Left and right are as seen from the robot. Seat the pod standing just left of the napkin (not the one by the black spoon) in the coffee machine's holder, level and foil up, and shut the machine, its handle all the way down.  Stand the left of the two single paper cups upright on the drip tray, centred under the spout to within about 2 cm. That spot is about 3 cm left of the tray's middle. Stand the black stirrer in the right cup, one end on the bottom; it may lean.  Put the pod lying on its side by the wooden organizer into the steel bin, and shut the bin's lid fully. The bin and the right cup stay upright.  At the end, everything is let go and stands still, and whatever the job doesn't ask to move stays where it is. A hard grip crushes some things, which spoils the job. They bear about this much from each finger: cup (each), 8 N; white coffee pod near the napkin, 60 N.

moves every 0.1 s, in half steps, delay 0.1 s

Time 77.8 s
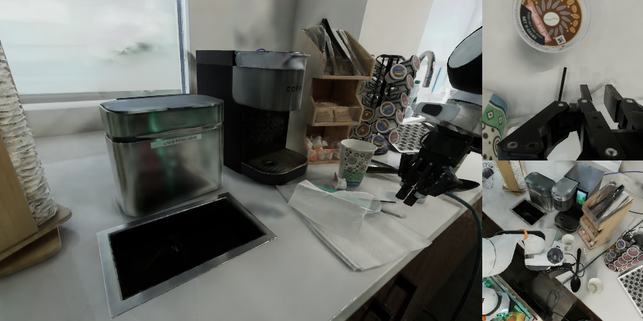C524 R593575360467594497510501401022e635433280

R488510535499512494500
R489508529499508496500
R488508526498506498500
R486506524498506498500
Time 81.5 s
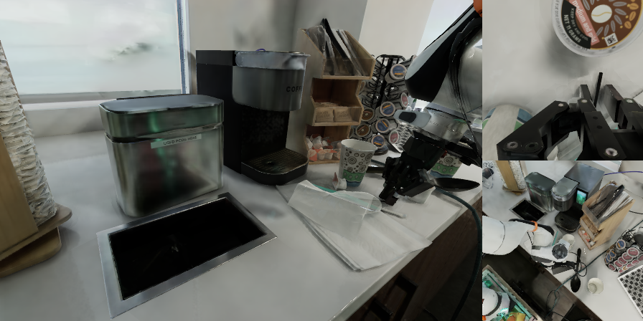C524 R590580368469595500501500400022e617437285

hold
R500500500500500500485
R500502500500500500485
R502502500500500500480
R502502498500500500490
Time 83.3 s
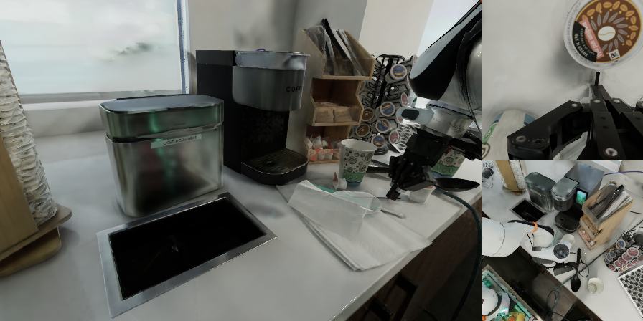C524 R595578370473596500503500400002e621436284

R531376483498504510498
R538368488499502504498
R545364497501500496498
R552362515503496480498
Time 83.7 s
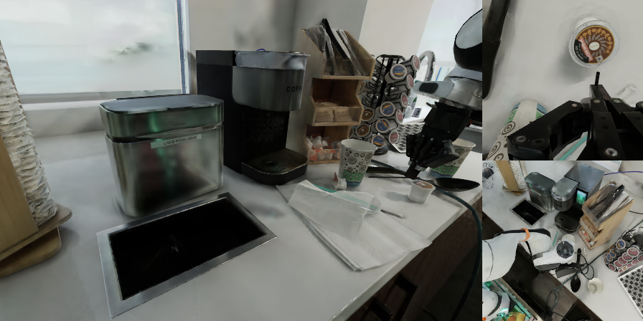C524 R603563371475597498504499400002e640432278

R560362532505492468498
R566378545507490459498
R570396552510488453498
R574420555512486451498
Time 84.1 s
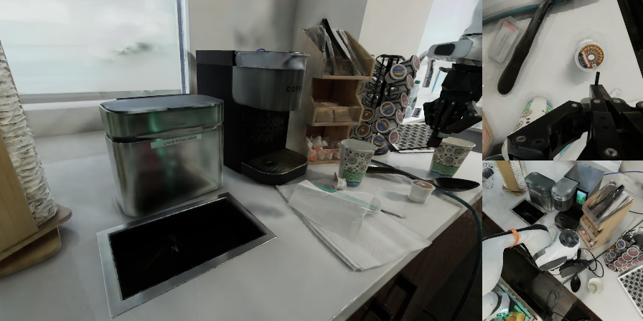C524 R612544376488599499510500401002e649432270

R576438555514486452498
R556460542510492463498
R557470546512490462498
R563472551515488460498
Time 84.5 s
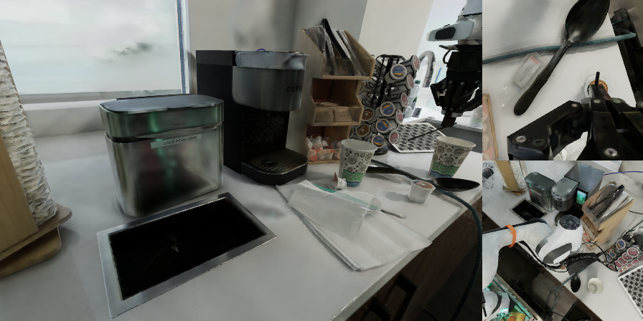C524 R622535382508600504520502402002e648432270

R571472558518484454498
R575470561520482453498
R575470563522482453498
R572470565522482453498
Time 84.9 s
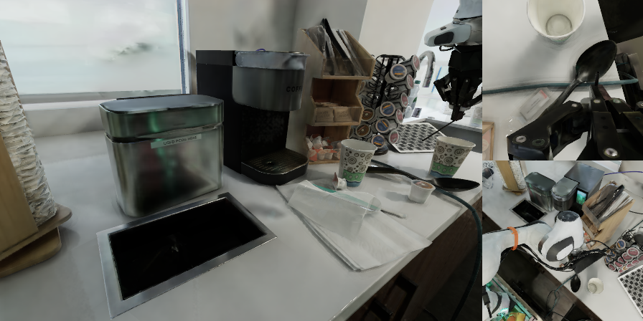C524 R633532389528595512530503405002e645432272

R570470568524480455498
R567472572525478458498
R563474573527478458498
R556476568525478461498
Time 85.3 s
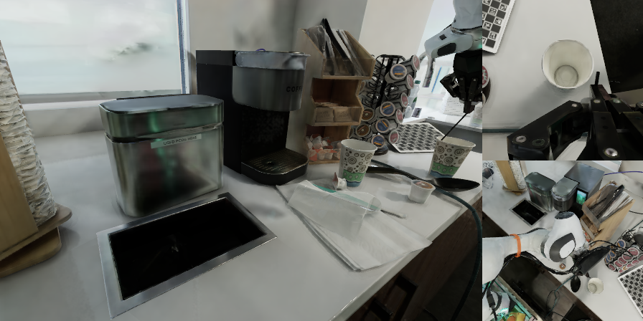C524 R646528397548585522541501409002e642432273

R536482554521482473498
R525486547520484479498
R517486543519484483498
R514488539519486485498
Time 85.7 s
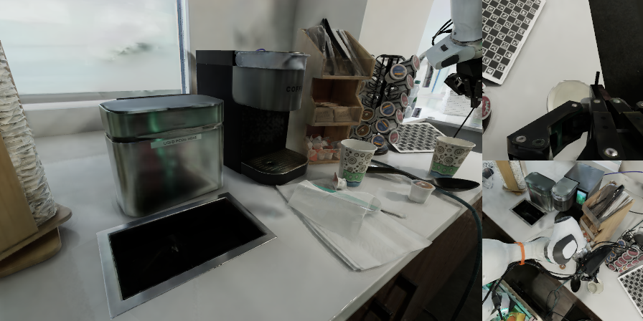C524 R655526403560574531548498412002e640432275

R509490534516486486498
R503494529516488490498
R496496524515490496498
R492498521514492498498
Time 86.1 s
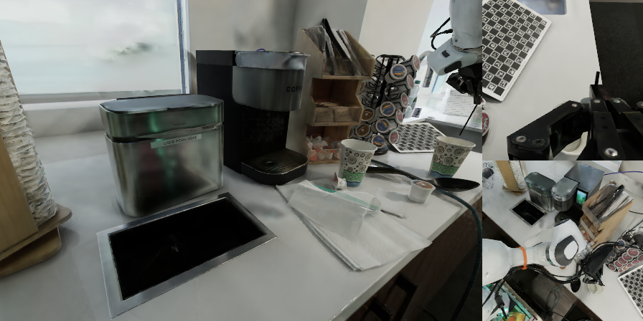C524 R659524407565567536552496415002e639432277

R492496521514490498498
R494496521515490496498
R496496522513490496498
R493500519512490498498
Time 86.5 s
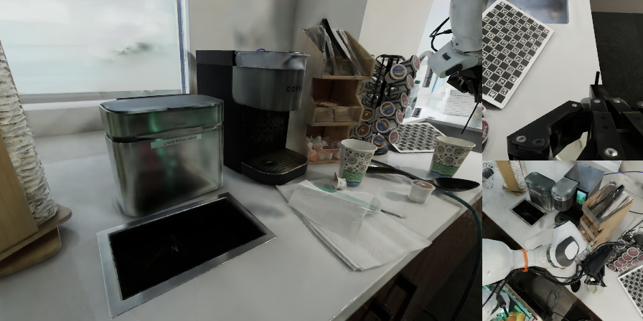C524 R662523409566564539554495416002e639432277

R487502516512492502498
R484502514512494504498
R482502511511494506498
R480500511511494506498
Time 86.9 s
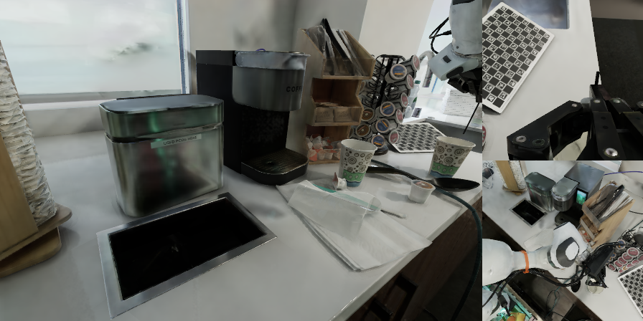C524 R663523409568562540554495416002e639432278

R480500511511494506498
R485502506509496506498
R490502500506496503498
R494500497
